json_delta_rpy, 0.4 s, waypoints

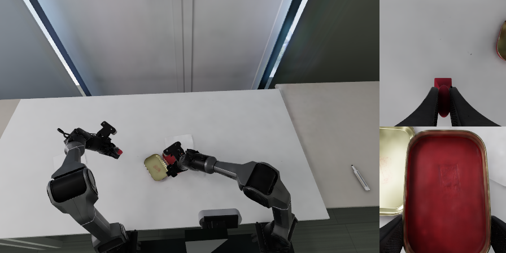R 296 60 60, 34 21 -92, 56 -83 2, 81. L 366 348 105, 29 -29 -91, -66 -75 3, 11. Camera -101 38 949, 56 -3 -83, -5 -100 0

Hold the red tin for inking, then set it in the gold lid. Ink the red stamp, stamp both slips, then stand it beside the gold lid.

{"right": {"position": {"x": 4.9, "y": 21.8, "z": 27.1}, "rotation": {"roll": 2.4, "pitch": -2.8, "yaw": -3.4}, "grip": 0.66}, "left": {"position": {"x": 26.8, "y": 123.1, "z": 5.1}, "rotation": {"roll": -0.2, "pitch": -1.3, "yaw": 14.1}, "grip": 0.00}}
